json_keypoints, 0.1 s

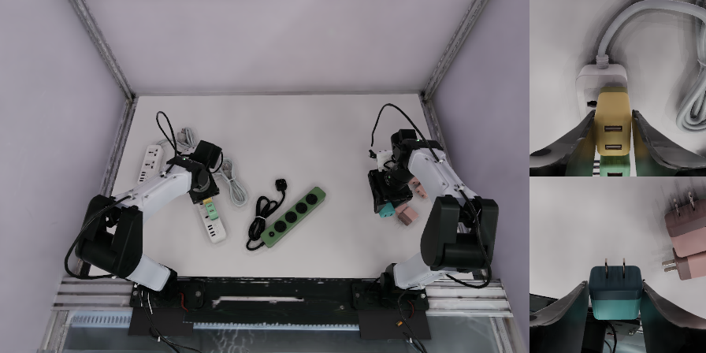R 240 -313 85, 5 10 -99, 23 -97 -9, 41. L 280 221 61, 36 17 -92, 43 -91 0, 26. Camera -152 10 945, 49 3 -87, 1 -100 -3
{"right": {"points": [234.6, -324.9, 203.9, 233.3, -283.3, 87.3, 247.2, -342.4, 82.0]}, "left": {"points": [237.6, 200.6, 171.1, 290.1, 199.7, 60.7, 270.5, 241.6, 60.7]}}

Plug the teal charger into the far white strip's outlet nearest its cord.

{"right": {"points": [251.5, -293.9, 233.1, 248.6, -268.4, 115.4, 248.5, -288.2, 112.8]}, "left": {"points": [227.0, 203.0, 155.1, 262.2, 215.9, 40.7, 253.9, 234.0, 41.9]}}
